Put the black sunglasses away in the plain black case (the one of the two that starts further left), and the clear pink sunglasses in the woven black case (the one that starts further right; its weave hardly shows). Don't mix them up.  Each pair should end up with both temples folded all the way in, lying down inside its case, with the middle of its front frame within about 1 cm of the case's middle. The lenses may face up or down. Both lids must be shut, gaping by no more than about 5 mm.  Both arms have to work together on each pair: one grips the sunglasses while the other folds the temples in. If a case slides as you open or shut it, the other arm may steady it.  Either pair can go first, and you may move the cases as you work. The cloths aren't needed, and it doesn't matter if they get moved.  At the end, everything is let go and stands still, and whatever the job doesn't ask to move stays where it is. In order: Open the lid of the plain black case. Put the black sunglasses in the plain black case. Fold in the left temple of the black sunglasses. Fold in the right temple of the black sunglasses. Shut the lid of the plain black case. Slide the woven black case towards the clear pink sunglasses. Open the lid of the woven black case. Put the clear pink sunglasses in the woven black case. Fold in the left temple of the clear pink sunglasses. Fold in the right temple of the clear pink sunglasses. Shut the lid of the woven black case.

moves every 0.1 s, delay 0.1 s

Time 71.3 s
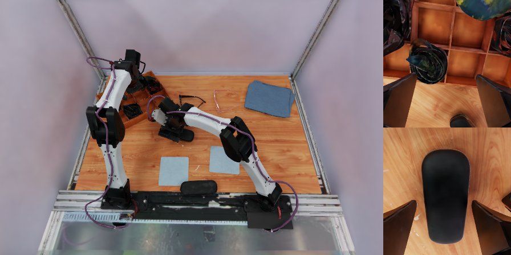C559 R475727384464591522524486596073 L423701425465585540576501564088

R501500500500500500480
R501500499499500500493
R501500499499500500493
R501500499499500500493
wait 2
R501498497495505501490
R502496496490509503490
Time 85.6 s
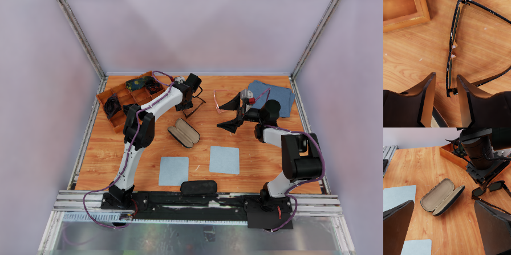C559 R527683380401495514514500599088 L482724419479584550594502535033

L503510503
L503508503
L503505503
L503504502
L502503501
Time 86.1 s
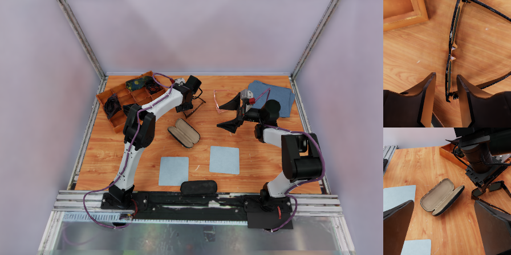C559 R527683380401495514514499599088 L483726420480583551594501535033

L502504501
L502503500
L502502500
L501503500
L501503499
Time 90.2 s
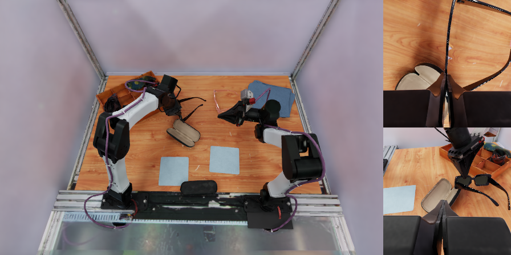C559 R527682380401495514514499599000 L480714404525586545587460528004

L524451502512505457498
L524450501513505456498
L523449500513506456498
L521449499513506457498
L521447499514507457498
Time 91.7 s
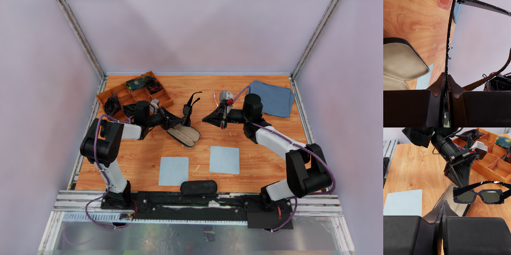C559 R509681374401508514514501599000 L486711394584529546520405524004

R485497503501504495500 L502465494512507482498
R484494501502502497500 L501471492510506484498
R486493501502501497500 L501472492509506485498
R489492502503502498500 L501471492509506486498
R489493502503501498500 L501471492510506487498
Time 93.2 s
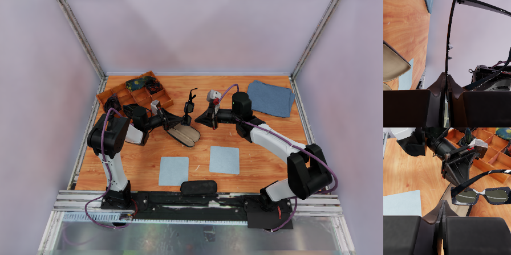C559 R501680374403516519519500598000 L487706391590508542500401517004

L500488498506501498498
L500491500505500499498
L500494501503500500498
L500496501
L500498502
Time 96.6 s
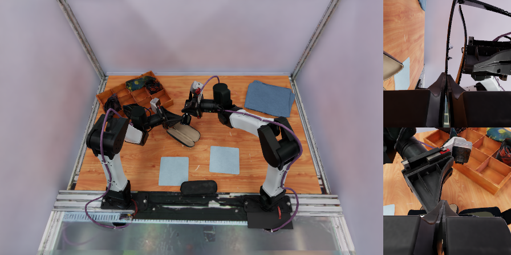C559 R486692394403517519520502598000 L487702391591504541499401512004

R503503503503498502500
R505503501
R505503500
R512492499
R518482498
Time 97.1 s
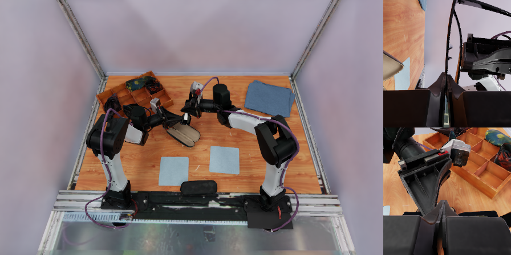C559 R486691395403514518518499598000 L487703391591504541499401512004

R531481504
R540479508
R542479510
R537480518
R528480523
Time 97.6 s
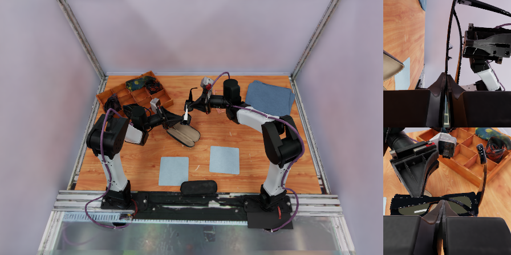C559 R500689401403515521521501598000 L487703391591504541499401513004

R521480525500496500500
R511489530498497499500
R503500532495497498500
R497504530493497498500
R484502523494498498500
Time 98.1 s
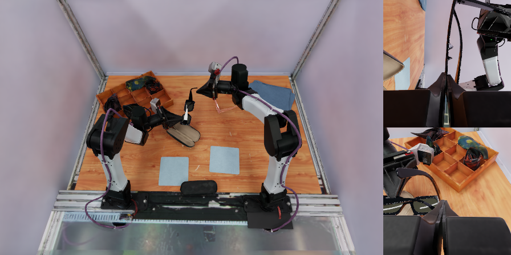C559 R503681416403513520520496598000 L487703391591504541499401513004

R474500515494498499500
R467498510495499499500
R472497492495500499500
R480498474493500498500
R490501461493501498500
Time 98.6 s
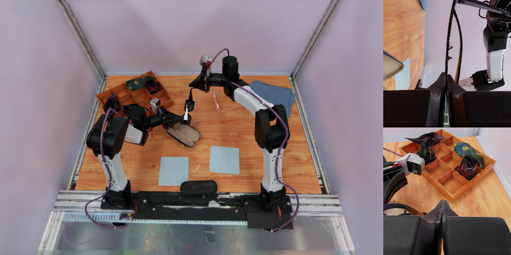C559 R493681420402513517517496599000 L487703391591504541499401512004

R495498455495502499500
R495495456498503500500
R492495459501502502500
R491505468502502502500
R493515474501502502500
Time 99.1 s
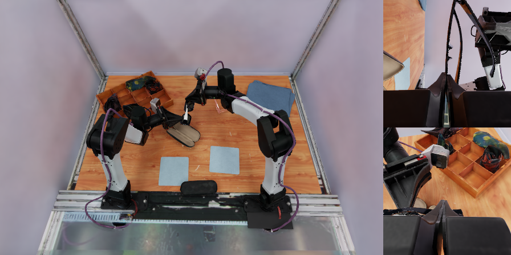C559 R490688403403517516516501599000 L487703391591504541499401512004

R495517484501503502500
R497514489501503502500
R498504493501502502500
R498503493 L500497499
R499503493 L500496499
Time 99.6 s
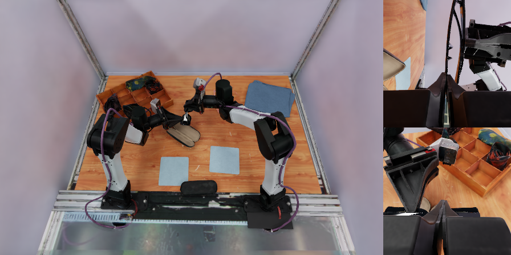C559 R489692401403514518518498598000 L487703391591505541499401513004

R500503493497501499500 L500497499
R506491493497501499500 L500497499
R513480492496501499500 L500497499
R524475488496501499500 L500497499
R531473486 L500498499
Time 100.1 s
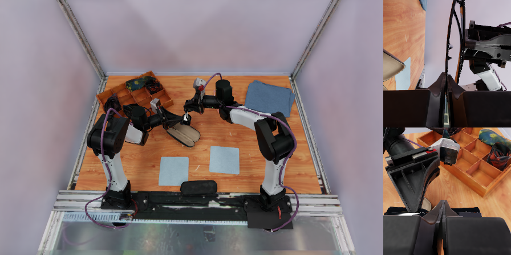C559 R490690399403515518518499598000 L487703391591504541499401512004

R534477485 L500498499
R526488488
R521496487497499499500
R517499487497498499500
R518497487498498499500
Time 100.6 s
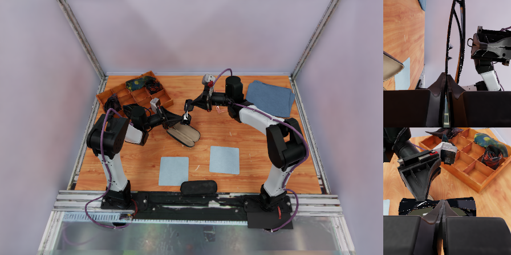C559 R498685397403514520520500598000 L487702391591504541499401511004

R518492489
R516490490 L500502499
R514492489 L500502500
R513494489 L500502499
R514496489 L500502500
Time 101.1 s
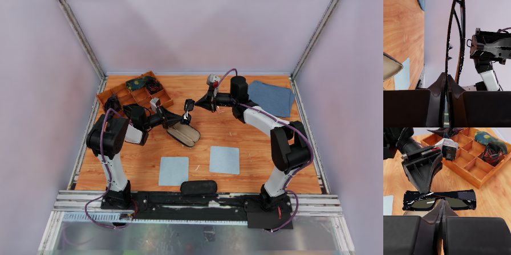C559 R502682396403514520520499598000 L487702391591504541499401511004

R512496490 L500502500
R510496491 L500502500
R507497492 L500502500
R506498492
R506498492
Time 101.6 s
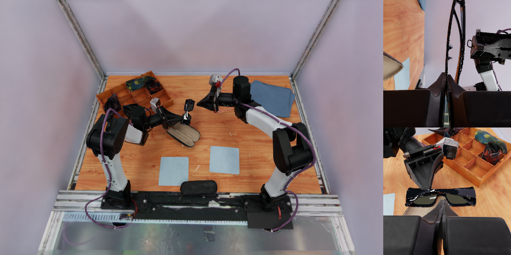C559 R504682395403514519519499598000 L487702391591504541499401512004

R506498493
R505497494
R503498496
R501501498
R500503499
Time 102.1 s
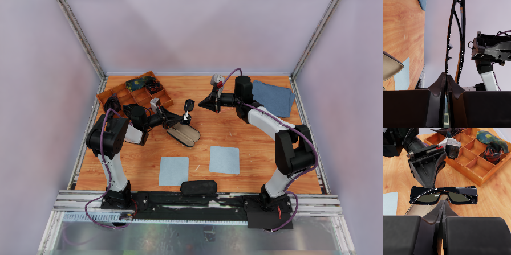C559 R506681394403514518518499598000 L487702391591504541499401512004

R500502500
hold
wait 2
R512502493500499503540 L499502496499494504498
R525503485501499506540 L497502492498489508498
R526501484501499507540 L497502490498488508498
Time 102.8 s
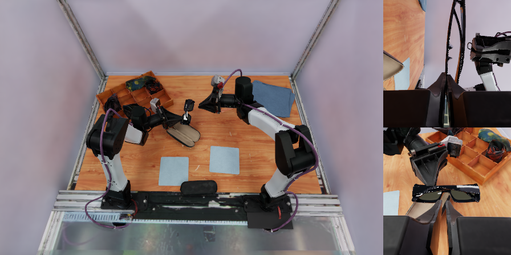C559 R510685391403514518519503598040 L486702391588508547501401515004

R528492482504498510540 L497502489499486511498
R526484481506496512540 L498508490498485513498
R522486482506496510532 L497515491495487513498
R526487481506496510510 L495515490495486514498
R527486479506496511505 L494516491495484515498
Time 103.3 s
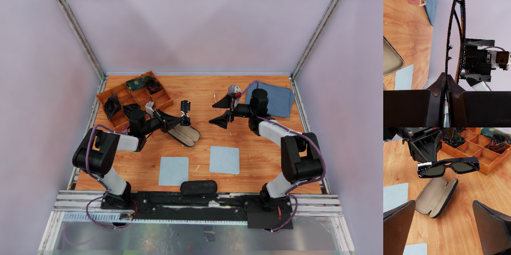C559 R521685385402505518518504598088 L485700387580516558508402516004

R523489480505496510500 L495518490495486513498
R514488487505497507500 L494517488495485515498
R502486494505497504500 L491518489495482516498
R498491498503498502500 L490520486493479518498
R498497501 L489519484493478519498
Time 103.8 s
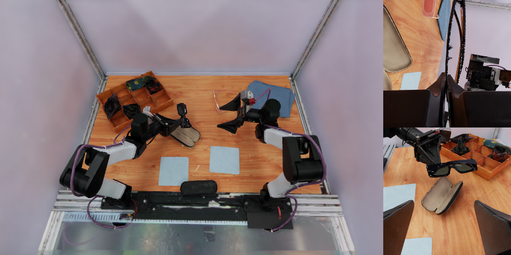C559 R527683379401496514514500599088 L484700382565529571518404522004

R498499502 L486520487493477520498
R498500502 L483524489491475521498
R498500503 L481524490491474521498
R499501503 L481519491492473521498
R499502503 L481510493494473520498
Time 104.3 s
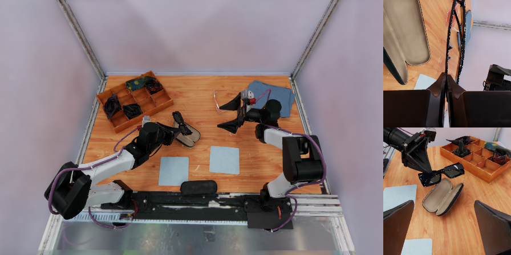C559 R527682379401495514514500599088 L483706374539546579533412535004

R500501504 L481504494496472518498
R500500503 L481503498498478514498
R500499503 L481507499498481512498
R500499502 L481512500498484511498
R500499502 L485511498498487510498
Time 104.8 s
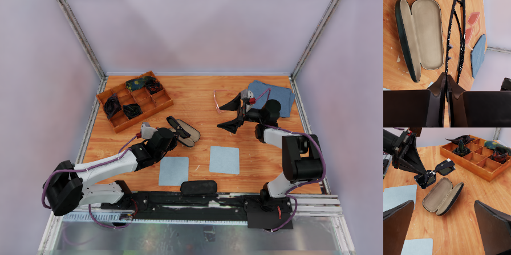C559 R527683380401496514514501599088 L479707371514553583537419546004

L490509497499489508498
L492506497500490507498
L492506497500490508498
L493504498500492507498
L494502500501493505498
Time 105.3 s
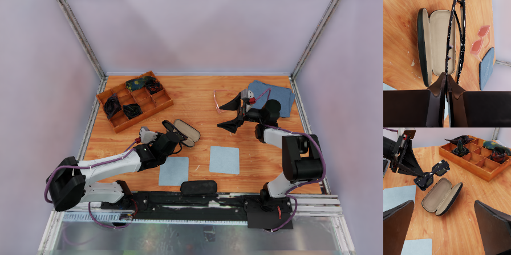C559 R527683380401495515515501599088 L477710369504556583538423551004

L494500502501495504498
L496500503501496504498
L497500502501497504498
L498499502501498504498
L499499502501498503498
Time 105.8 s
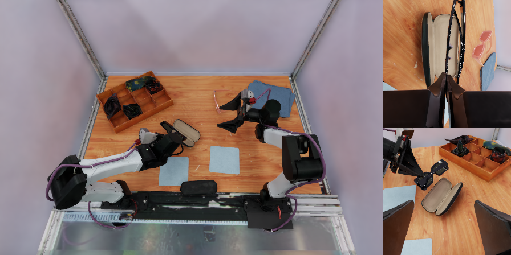C559 R527683380401495515515501599088 L476710369500556583538423552004

L499499501
hold
hold
hold
hold
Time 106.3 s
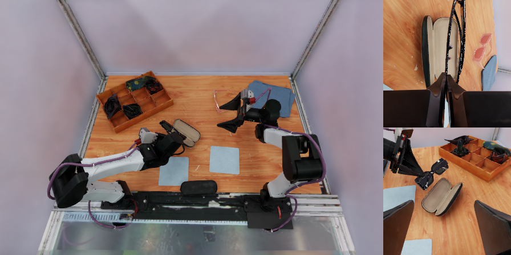C559 R527682380401495515515501599088 L476710369497555583538424552004

hold
hold
R495510492495504496460
R491519484489508491460
R487527476485511487460
R486534469482513485460
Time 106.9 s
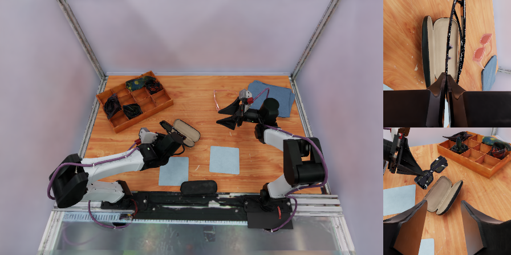C559 R524683378402500519519504598045 L476710369497555583538424552004

R488546469478515483460
R490555471475517482471
R492555472475517481493
R493550472477517481500
R494548473478517482500
